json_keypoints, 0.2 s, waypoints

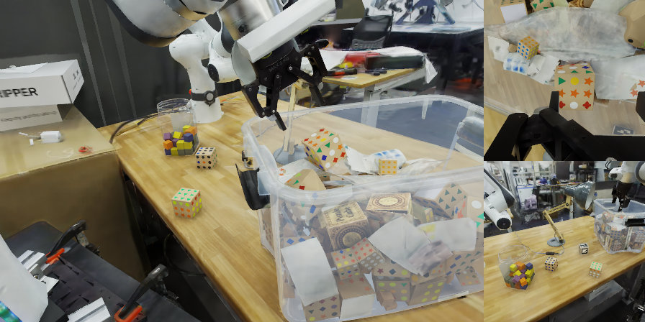R 466 -276 302, 25 -35 -90, -72 56 -41, 78. Camera -10 -472 490, 72 51 -48, 54 -84 -7
{"arm": {"points": [436.8, -233.7, 410.2, 501.3, -303.1, 321.9, 431.4, -248.3, 281.7]}}

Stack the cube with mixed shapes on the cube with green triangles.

{"arm": {"points": [447.9, -250.1, 399.2, 512.1, -321.5, 312.0, 440.9, -268.0, 271.0]}}
